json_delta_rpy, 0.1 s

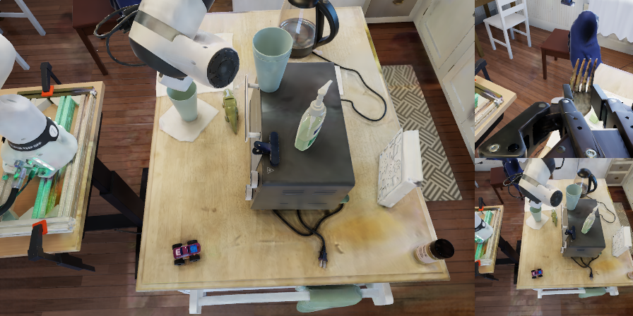R 401 130 305, -46 78 -41, 86 50 -1, 26. Camera 562 -500 832, 1 45 -89, 100 -8 -2

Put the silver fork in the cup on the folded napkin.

{"arm": {"position": {"x": 0.3, "y": -1.0, "z": -18.4}, "grip": 0.00}}
